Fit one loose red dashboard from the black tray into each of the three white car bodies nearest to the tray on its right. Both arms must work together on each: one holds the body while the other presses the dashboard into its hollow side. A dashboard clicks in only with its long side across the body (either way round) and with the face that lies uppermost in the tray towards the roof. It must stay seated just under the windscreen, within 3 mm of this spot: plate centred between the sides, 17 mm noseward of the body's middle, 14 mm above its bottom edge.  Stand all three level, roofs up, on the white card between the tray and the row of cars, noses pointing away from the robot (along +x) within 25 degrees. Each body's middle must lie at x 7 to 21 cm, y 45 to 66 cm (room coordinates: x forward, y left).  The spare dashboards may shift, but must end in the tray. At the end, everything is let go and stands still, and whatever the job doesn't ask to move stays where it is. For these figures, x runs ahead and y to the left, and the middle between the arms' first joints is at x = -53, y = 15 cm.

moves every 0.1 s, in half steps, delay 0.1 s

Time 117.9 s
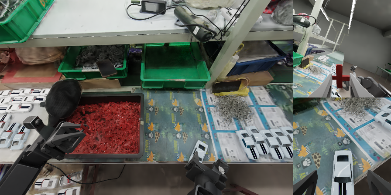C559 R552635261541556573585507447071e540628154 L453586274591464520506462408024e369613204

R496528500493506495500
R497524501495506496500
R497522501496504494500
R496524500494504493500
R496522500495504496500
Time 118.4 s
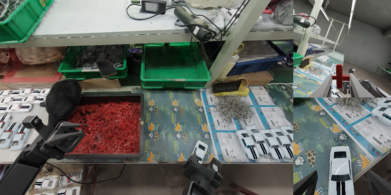C559 R552639261546556568582502443071e538630156 L453585275591464520506463407024e369613204

R495514502
R497510501
R497506501
R497506501
R497504501
R497504501
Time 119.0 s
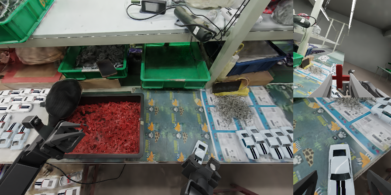C559 R552641261547557567581501442071e537630156 L453585275591464520506463407024e369613204

R497504501
hold
hold
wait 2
R500514500
R498528499500498500500
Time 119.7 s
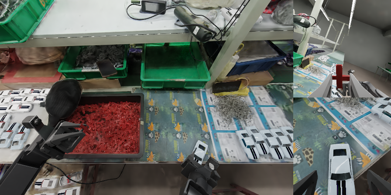C559 R552641261548556567581500442071e537630156 L453585275591464520506463407024e369613204

R497546497497496501500
R498548495
R500552489495498502500
R499538491496498505500
R501528492
